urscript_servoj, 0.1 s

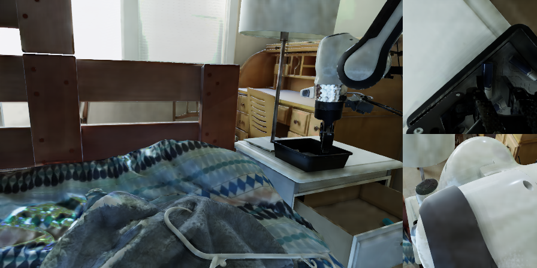R joints -28 34 8 -123 -26 154 -20, 519 -185 103, -4 -9 -99, -39 92 -7, 26. Camera 280 671 359, 63 -73 -25, -75 -66 4
servoj([-0.4871, 0.5848, 0.1378, -2.1465, -0.4462, 2.6964, -0.3450])
rq_move(178)

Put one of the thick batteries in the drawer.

servoj([-0.4751, 0.6197, 0.1219, -2.1269, -0.4631, 2.7317, -0.3350])
rq_move(180)
